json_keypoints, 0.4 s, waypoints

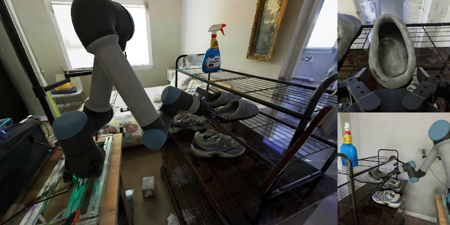R 637 -40 167, 87 7 -49, 6 -100 -2, 85. Camera 265 -545 474, 22 87 -44, 97 -25 -3
{"arm": {"points": [532.5, -47.5, 224.9, 633.7, 12.8, 167.6, 640.5, -91.9, 165.4]}}

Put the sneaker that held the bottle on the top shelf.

{"arm": {"points": [491.4, -46.4, 255.0, 593.0, 13.4, 198.1, 598.7, -91.4, 195.0]}}
